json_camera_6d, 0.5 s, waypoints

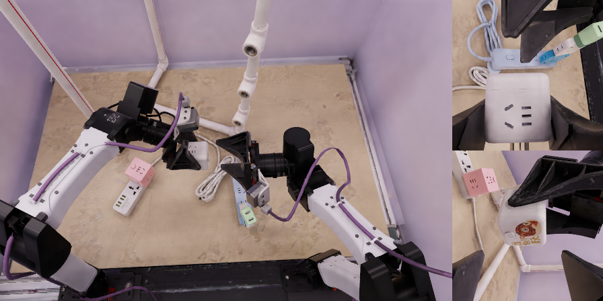R -7 17 741, -99 6 11, -13 -68 -72, 85. L -71 12 751, 88 28 37, 0 80 -60, 58. Camera 909, 0 -41 -91
{"right": {"position": [-0.007, 0.017, 0.741], "rotation": [-0.031, 0.726, -0.687, -0.127, -0.684, -0.718], "gripper": 0.085}, "left": {"position": [-0.071, 0.012, 0.751], "rotation": [0.466, -0.535, -0.705, 0.002, 0.797, -0.604], "gripper": 0.058}}

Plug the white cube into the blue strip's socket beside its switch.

{"right": {"position": [-0.012, 0.012, 0.748], "rotation": [-0.012, 0.806, -0.591, -0.066, -0.591, -0.804], "gripper": 0.085}, "left": {"position": [-0.069, 0.008, 0.746], "rotation": [0.446, -0.515, -0.732, -0.012, 0.814, -0.580], "gripper": 0.044}}
